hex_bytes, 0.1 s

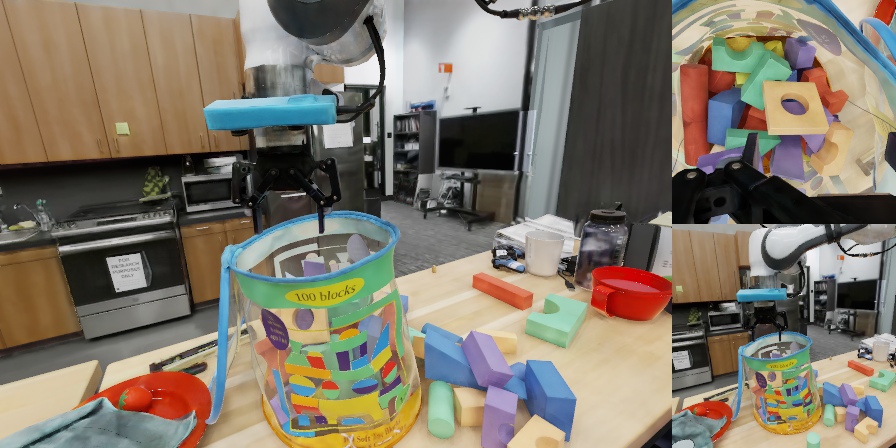R -74 129 429, -3 100 -5, -100 -3 8, 88. Camera 437, -2 27 96, 100 7 0

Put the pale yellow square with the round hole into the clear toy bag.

7FE8028057F57FD7FF000
